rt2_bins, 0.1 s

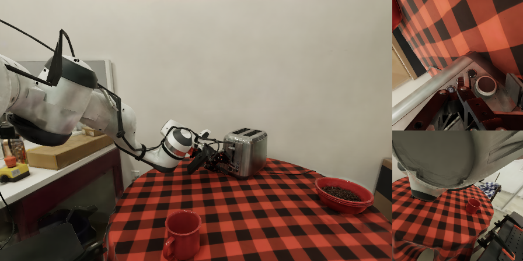R 777 146 44, 58 -56 -59, -9 68 -73, 48. Camera 110 -308 424, 69 68 -25, 71 -71 0

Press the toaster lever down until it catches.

0 124 129 135 138 131 127 117
